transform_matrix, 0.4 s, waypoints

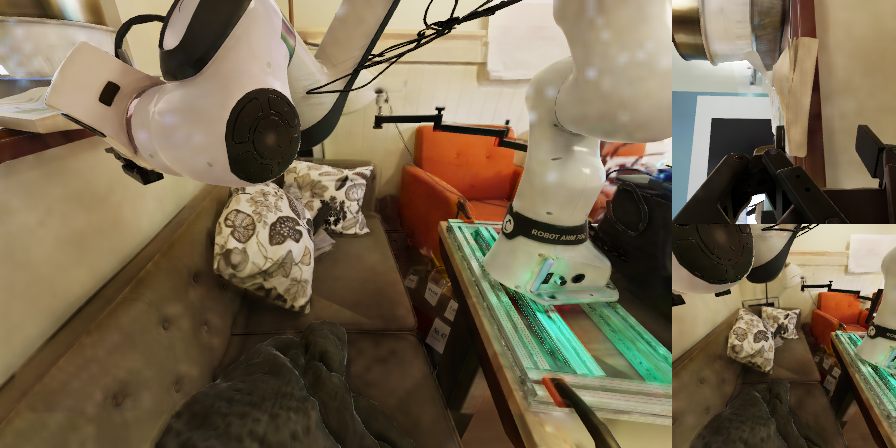R 709 121 4, 88 -46 -8, -9 -1 -100, 56. Camera 329 484 78, 10 -86 -50, -99 -12 0
matrix: -0.462 -0.095 0.882 0.709 -0.885 -0.006 -0.465 0.121 0.049 -0.995 -0.081 0.004; gripper: 0.056

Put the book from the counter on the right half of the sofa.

matrix: -0.355 -0.017 0.935 0.736 -0.935 -0.017 -0.355 0.138 0.022 -1.000 -0.009 0.001
